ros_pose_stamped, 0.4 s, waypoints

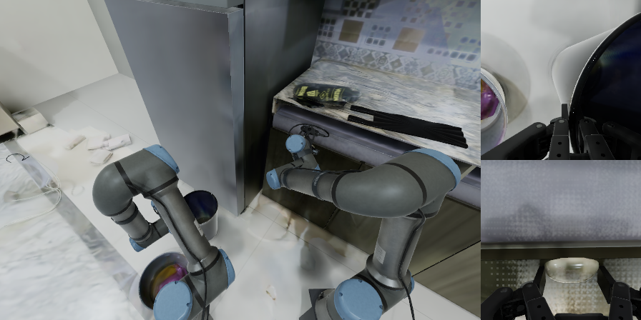R 691 -293 649, 61 -46 -65, -60 -80 0, 62. L 466 404 295, 18 -13 -97, 80 -56 23, 9. Camera -128 63 1410, 70 1 -72, -1 -100 -2
right_pose: {position: {x: 0.6914, y: -0.2931, z: 0.6495}, orientation: {x: 0.861, y: -0.287, z: 0.398, w: 0.133}}
right_gripper: {position: 0.0620}
left_pose: {position: {x: 0.4657, y: 0.4036, z: 0.2947}, orientation: {x: 0.881, y: 0.460, z: 0.051, w: 0.102}}
left_gripper: {position: 0.0090}

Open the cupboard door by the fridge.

right_pose: {position: {x: 0.6797, y: -0.2877, z: 0.6493}, orientation: {x: 0.867, y: -0.266, z: 0.402, w: 0.125}}
right_gripper: {position: 0.0517}
left_pose: {position: {x: 0.4662, y: 0.4036, z: 0.2957}, orientation: {x: 0.881, y: 0.460, z: 0.049, w: 0.099}}
left_gripper: {position: 0.0000}
